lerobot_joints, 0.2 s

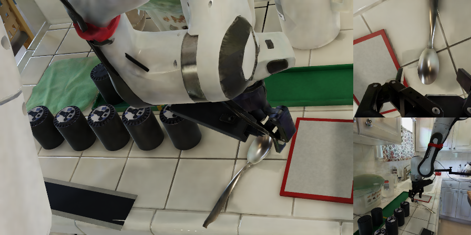R joints 1 33 0 -130 1 163 25, 521 6 33, 0 -1 -100, 41 91 -1, 88. Camera 0 -202 708, 60 39 -70, 24 -92 -31
{"j1.pos": 1.2, "j2.pos": 33.0, "j3.pos": 0.1, "j4.pos": -129.5, "j5.pos": 0.9, "j6.pos": 162.8, "j7.pos": 24.8, "grip.pos": 100}

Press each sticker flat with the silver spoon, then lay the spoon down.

{"j1.pos": 0.8, "j2.pos": 34.6, "j3.pos": 0.8, "j4.pos": -128.8, "j5.pos": 0.8, "j6.pos": 163.6, "j7.pos": 23.8, "grip.pos": 99}
